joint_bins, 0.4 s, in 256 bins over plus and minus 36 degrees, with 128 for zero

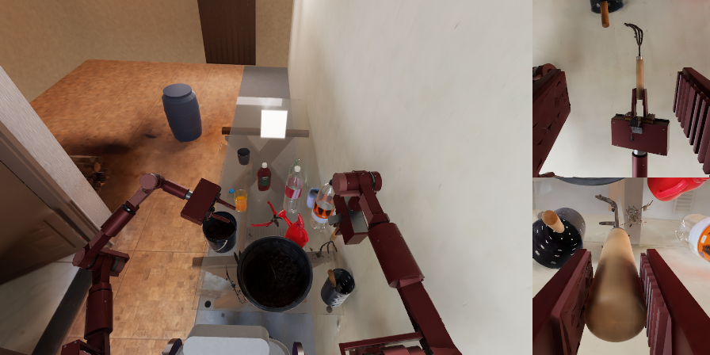R joints 81 107 -86 -80 16 -81 91, 402 -320 443, 16 1 -99, 98 10 16, 21. L joints 4 65 -33 -75 -136 74 -120, 489 68 384, -25 -92 -31, 94 -31 15, 49. Camera -41 -58 1160, 68 -1 -73, 2 -100 3

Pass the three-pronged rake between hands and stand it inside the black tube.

133 127 104 121 126 109 152 28 128 128 128 128 128 128 128 138
